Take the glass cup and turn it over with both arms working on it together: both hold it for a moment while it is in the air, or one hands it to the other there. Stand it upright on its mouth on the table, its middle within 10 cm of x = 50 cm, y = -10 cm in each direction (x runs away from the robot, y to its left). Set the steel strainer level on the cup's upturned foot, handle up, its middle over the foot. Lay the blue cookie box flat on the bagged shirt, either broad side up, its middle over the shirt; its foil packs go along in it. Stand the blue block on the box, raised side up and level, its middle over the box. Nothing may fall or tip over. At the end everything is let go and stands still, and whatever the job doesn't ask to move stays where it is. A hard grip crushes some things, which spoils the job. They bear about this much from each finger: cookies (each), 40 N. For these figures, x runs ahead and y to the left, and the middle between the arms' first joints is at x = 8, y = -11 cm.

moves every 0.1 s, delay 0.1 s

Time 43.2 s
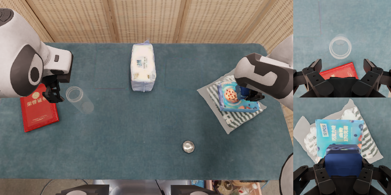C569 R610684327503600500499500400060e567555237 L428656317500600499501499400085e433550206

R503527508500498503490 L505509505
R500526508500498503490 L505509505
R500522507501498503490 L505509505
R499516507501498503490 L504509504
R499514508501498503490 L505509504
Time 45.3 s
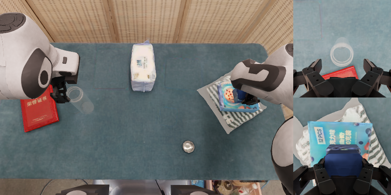C569 R612697327501600500500500400060e570560247 L432660318500600500501500400085e433550208

R498506505
R498506505
R498506505 L499498500
R498506504 L499498500
R498506504 L499498500
R498506504 L499498500
R498506504 L499498500
R498506504 L499498500
R498506504 L499498500
R498506504 L499498500
R498506504 L500498500
R498506504 L500498500
R498506504 L500498500
R498506504 L500498500
R498506504
R498506504
R498506504
R498506504
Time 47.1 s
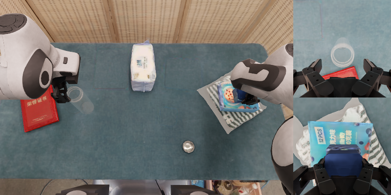C569 R612697328501600500500500400060e571560247 L432660319500600500501500400085e433550208

R498506504
R498506504
R499503502500500501525 L500511499
R500500500500500501525 L500522499
R500491500500500501525 L500537500
R500482500500500501518 L500550500
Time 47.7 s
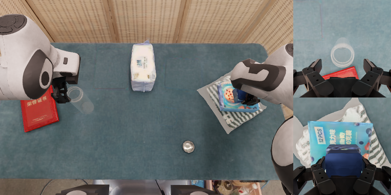C569 R612697328501600500500500400078e571560247 L432662318500600501501501400085e433550210

R500479500500500501506 L500550500
R499469499 L500546501
R499463496 L500537502
R498459494 L500529502
R498460493 L500523502
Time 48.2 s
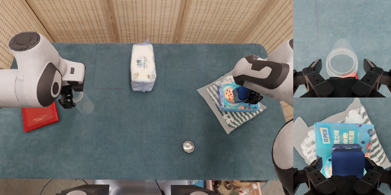C569 R612692330500600500500500400085e570559246 L432675318500600500501500400085e433550217

R499467491 L499518501
R499472490 L499514500
R500477490 L499511500
R501479490 L499509499
R501479490 L499509499
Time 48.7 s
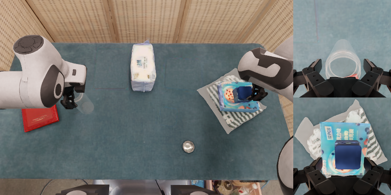C569 R612685330499600501500501400085e569557241 L432678319500600500501500400085e433550220

R502478490 L499509499
R502477490 L499509499
R502478490 L499508499
R502481490 L499506500
R502484489 L500504501
